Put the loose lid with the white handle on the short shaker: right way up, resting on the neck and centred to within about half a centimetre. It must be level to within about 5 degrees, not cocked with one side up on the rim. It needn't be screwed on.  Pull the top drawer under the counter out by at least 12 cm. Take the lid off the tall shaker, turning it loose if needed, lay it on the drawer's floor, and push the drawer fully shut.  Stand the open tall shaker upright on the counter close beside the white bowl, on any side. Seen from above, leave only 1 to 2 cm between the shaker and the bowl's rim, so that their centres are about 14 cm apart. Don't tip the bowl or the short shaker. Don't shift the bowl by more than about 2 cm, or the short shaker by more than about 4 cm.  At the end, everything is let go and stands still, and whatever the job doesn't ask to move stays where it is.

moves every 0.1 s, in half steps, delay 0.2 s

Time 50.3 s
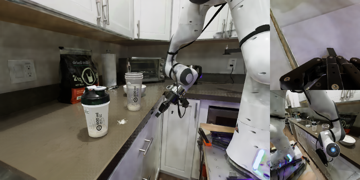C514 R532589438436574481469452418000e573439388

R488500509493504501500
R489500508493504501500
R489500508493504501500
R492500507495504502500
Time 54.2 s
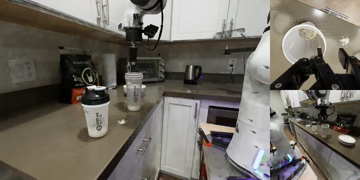C514 R498516406500600496499496400035e600423349

R507502513509496500500
R509504512507496499500
R507504508506498501500
R507506504
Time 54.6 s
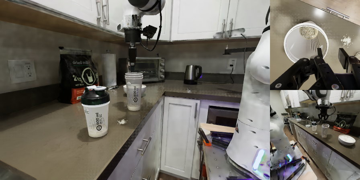C514 R498516408500600498499498400035e599423350

R507506499
R508506498
R508502498
R506498497
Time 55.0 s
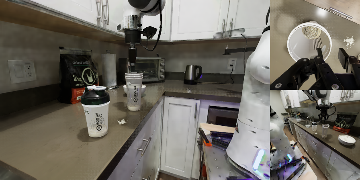C514 R498517409500600500500500400035e599423349

R504496497
R504496497
hold
hold
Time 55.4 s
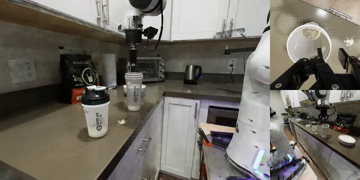C514 R498517408500600500500500400035e600423349

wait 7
R497514496
R498526492
R498538492
R498544495
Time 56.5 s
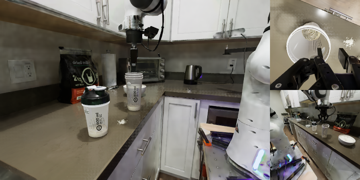C514 R499517408499600500500500400035e600423349

R496542498
R496540500
R496528500
R496518500
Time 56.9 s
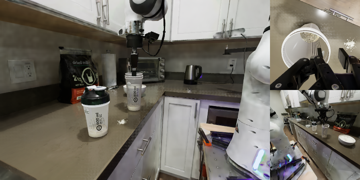C514 R499523407499600500500500400035e600423349

R494508499
R494504499
R493504501
R495504502
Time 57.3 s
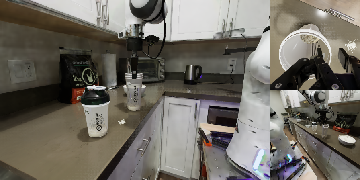C514 R499525407499600500500500400035e599423349

R496502500498500499465
R496502500498500499465
R496498500500500500469
R496496500500500500478
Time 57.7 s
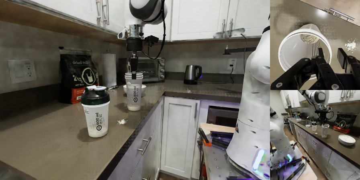C514 R499526407500600500500500400023e599423350

R496496500500500500487
R497496501
hold
hold
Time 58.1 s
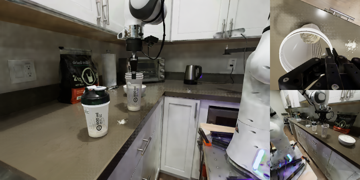C514 R499526407500600500500500400004e598423350

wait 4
R504482502
R502466505
R504462527
R507464549
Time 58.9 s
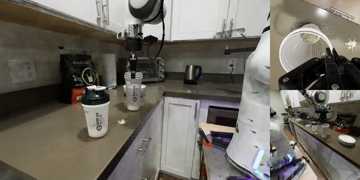C514 R498524407499600500500500400004e598423350

R510476574
R513490591
R510500599498494495496
R508504595498494495496
